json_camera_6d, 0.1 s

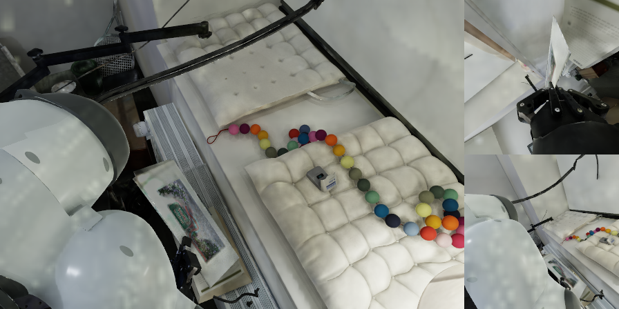R -106 203 759, 6 -74 67, -62 50 60, 3. Camera 897, 0 -58 -81
{"arm": {"position": [-0.106, 0.203, 0.759], "rotation": [0.780, 0.455, 0.430, -0.623, 0.497, 0.604], "gripper": 0.003}}

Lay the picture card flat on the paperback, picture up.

{"arm": {"position": [-0.107, 0.247, 0.751], "rotation": [0.850, 0.341, 0.402, -0.523, 0.452, 0.722], "gripper": 0.000}}
